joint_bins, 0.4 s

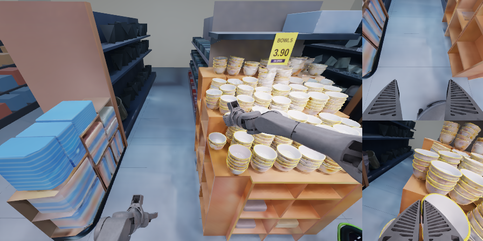R joints 8 -48 -70 -82 67 -24 -25, 842 -252 242, 88 3 -47, 17 -95 26, 5. L joints 68 -1 0 -102 0 54 0, 437 220 -130, 49 -1 -87, 0 -100 2, 119. Base. Camera 55 23 723, 84 0 -54, 1 -100 0

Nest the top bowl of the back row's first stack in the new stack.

143 134 89 99 142 139 94 0 128 128 128 128 128 128 128 253 128 128 128
